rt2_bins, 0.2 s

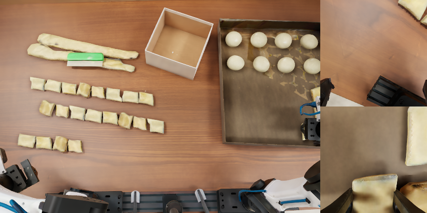R 222 -472 28, 26 -4 -97, -5 -100 2, 39. L 67 433 128, 17 8 -98, 50 -87 1, 94. Camera 38 27 919, 29 0 -96, -2 -100 -1

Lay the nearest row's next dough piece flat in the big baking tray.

0 128 128 128 128 128 128 153 128 128 128 128 128 128 0
